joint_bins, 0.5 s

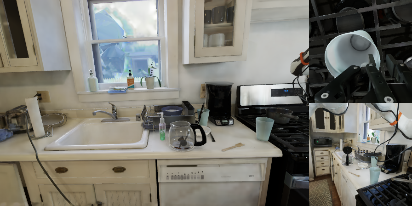R joints -49 34 -12 -82 1 118 -17, 359 -625 163, -8 -7 -99, 66 75 -11, 25. Camera 49 677 453, 85 -47 -23, -49 -87 -4

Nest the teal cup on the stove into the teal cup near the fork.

128 128 128 128 128 128 128 74
